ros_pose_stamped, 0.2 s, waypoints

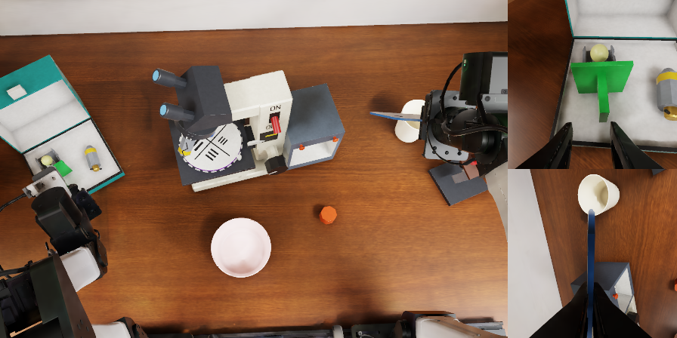R 348 -268 263, 54 -3 -84, -84 9 -54, 4. L 308 417 57, 67 48 -57, 57 -82 -3, 33. Camera 24 44 888, 37 -3 -93, -4 -100 1
right_pose: {position: {x: 0.3481, y: -0.2677, z: 0.2625}, orientation: {x: -0.645, y: 0.711, z: -0.201, w: 0.198}}
right_gripper: {position: 0.0042}
left_pose: {position: {x: 0.3077, y: 0.4169, z: 0.0571}, orientation: {x: -0.848, y: -0.257, z: -0.440, w: 0.148}}
left_gripper: {position: 0.0329}

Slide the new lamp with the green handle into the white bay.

right_pose: {position: {x: 0.3482, y: -0.2680, z: 0.2627}, orientation: {x: -0.645, y: 0.710, z: -0.200, w: 0.198}}
right_gripper: {position: 0.0000}
left_pose: {position: {x: 0.3225, y: 0.4205, z: 0.0578}, orientation: {x: -0.840, y: -0.267, z: -0.449, w: 0.146}}
left_gripper: {position: 0.0323}
